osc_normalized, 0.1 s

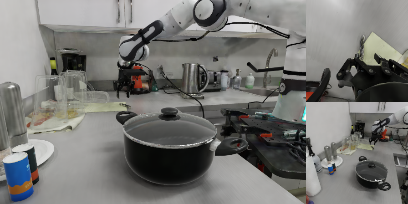R 736 -327 63, 11 0 -99, 65 75 7, 62. Camera 427 687 282, 13 -96 -23, -99 -13 0

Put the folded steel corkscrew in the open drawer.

[0.005, -0.001, 0.004, 0.001, -0.007, -0.001, -0.41]
